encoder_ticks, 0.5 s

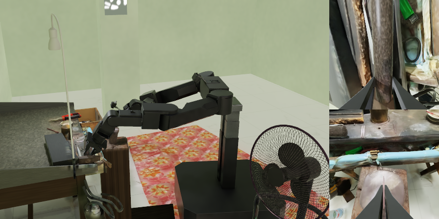R joints -74 -5 77 -77 -49 -65 63, 692 116 42, 75 15 -64, 20 -98 0, 2. L joints 91 -35 -82 31 -3 -61 7, 795 401 26, 56 -15 -82, -83 -10 -55, 27. Torso joints 240. Base. Camera 559 1935 798, -8 -94 -34, -100 8 0
1211,1996,2925,1173,1489,1311,2770,2,3079,1651,1118,2396,2017,1349,2130,27,240,0,0,2048

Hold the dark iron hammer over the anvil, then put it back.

1211,1996,2924,1174,1488,1311,2770,18,3077,1653,1117,2396,2017,1352,2129,42,240,0,0,2048
